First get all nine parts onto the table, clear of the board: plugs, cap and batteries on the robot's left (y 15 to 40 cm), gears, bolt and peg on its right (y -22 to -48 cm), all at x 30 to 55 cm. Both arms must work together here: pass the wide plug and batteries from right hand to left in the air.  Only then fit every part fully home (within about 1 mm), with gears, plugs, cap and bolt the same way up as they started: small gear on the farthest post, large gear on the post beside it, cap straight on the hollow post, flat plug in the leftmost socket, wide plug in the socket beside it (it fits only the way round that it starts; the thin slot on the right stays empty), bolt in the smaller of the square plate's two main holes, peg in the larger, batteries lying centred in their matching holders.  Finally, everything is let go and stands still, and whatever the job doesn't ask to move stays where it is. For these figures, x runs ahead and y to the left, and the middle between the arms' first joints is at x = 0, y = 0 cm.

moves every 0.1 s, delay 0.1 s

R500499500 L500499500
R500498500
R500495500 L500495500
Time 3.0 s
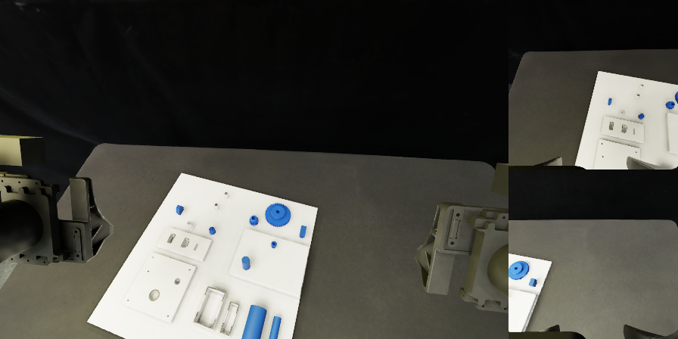C551 R562590281512564576599498486074 L435587294505566575600501492074

R500491500 L500492500
R498488500 L501490500
R496489498497499500500 L501492499497501500500
R488494498494497501500 L503498502493502501500
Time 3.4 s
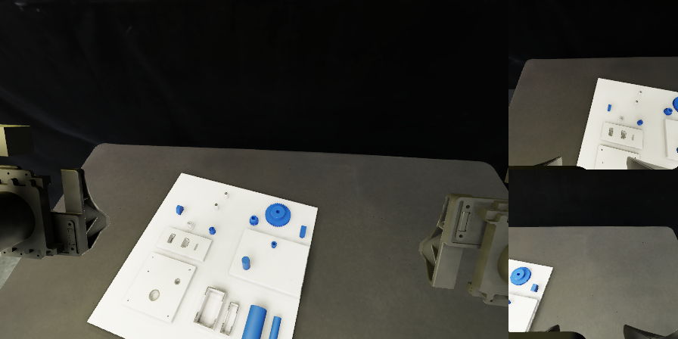C551 R562583282512561579599499486074 L435582295506562578600501492074

R480500499491495501500 L505503506490502501500
R469507501487492501500 L509514513486504502500
R462511501485491501500 L512523516483505502500
R459514501484490501500 L515532519481507503500
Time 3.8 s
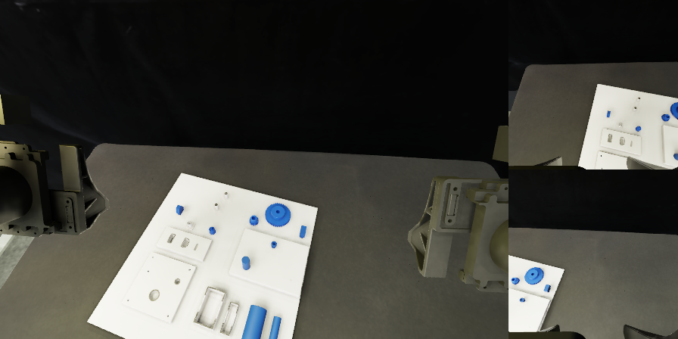C551 R553580285504564577600498496074 L437579302507566575600501490074

R458516500483491500500 L515536520480507503500
R466516498484493500500 L513534516482507503500
R467518498485493499463 L513536516482507503500
R468520497485493498463 L514537517482507503500
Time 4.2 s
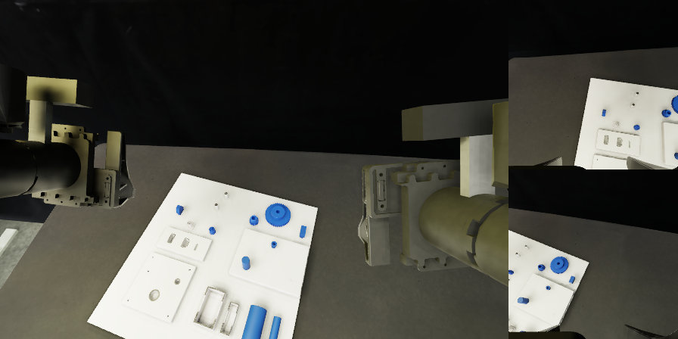C551 R539581287494571570600499509060 L441587311509576564599502485074

R468521498485493498477 L514537518483507503500
R466526500486493498500 L514539517483507503460
R468532500486493498508 L512540513483507504460
R468536499486493497500 L512538514483507504469
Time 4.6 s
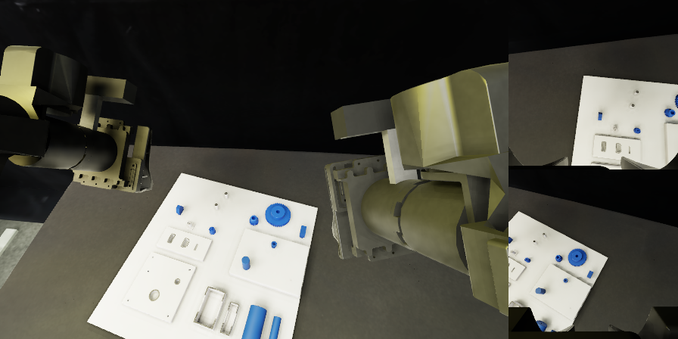C551 R527586289488578562598499519036 L445595320510583555598502479038

R477529499489495497500 L509531507486506503491
R475528500490494497500 L508532504486505503509
R474527502490494498500 L507534501486505503500
R469531504490492497500 L508536506486505503500
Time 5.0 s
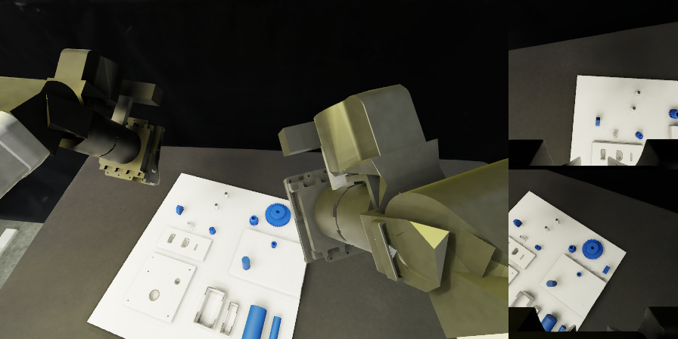C551 R518593290486583554596499527036 L448601325511587548597502475030

R474529502490493497500 L508534503488505503500
R474531500490493497500 L506537499488504503500
R473531501490493497500 L505537497488504502500
R468533503490491497500 L506538501490504502500
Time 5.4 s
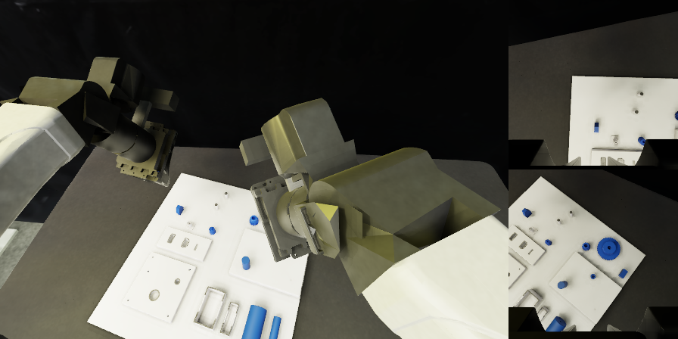C551 R509600292484587547594499534036 L449609329510590542596502472030

R475528500491493497500 L505533500491503502500
R476532498491492497500 L504536498492503502500
R477534498491492496500 L504537499493502501500
R477534500491492496500 L504538500494502501500
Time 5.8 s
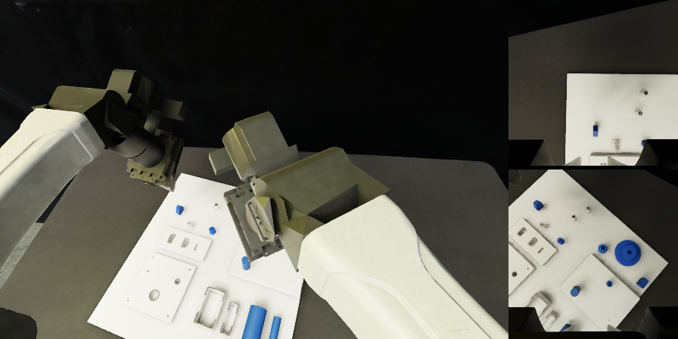C551 R500608293482589541591499541036 L450615330510592538596502471030

R477542500491492496500 L503547499494502501500
R480546498491493496500 L503554497493502501500
R486538498493495497500 L503549496494502501500
R490536499496496499500 L503542498495502501500
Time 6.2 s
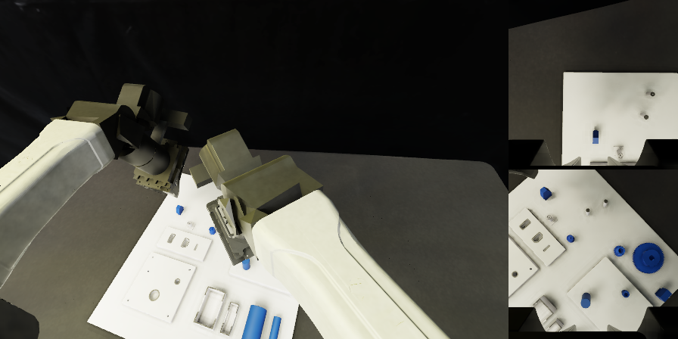C551 R494619293483593534588499547036 L450624330510593535596501471030

R493533500497497499500 L503536499497502501500
R495534499497497499500 L503535499497502501500
R496530498497498499500 L503534496496502501500
R497530496496498499500 L502530495496502501500
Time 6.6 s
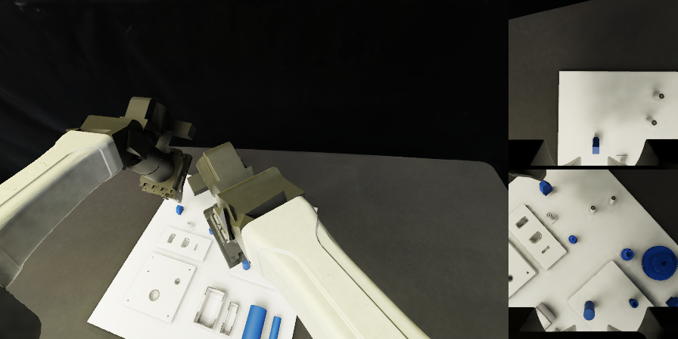C551 R492624295482592535588499548036 L450629331510593536595502470030

R498530495496498499500 L502528495496502501500
R499529495496498498500 L502527494495502501500
R499529494495498498500 L502526493495501501500
R499528494496498498500 L502526493495501501500
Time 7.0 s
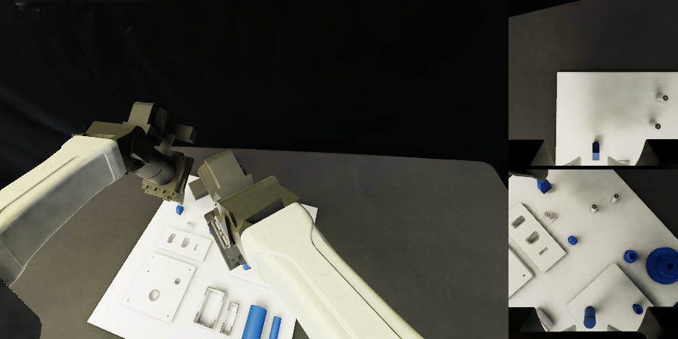C551 R492627295482592535588499548036 L451630332510592538595502470030

R500526493495498498500 L501526492494501501500
R500525492495498498500 L501525491494501501500
R500524493495498498500 L501524491494501501500
R500523493496499498500 L501525491494501501500
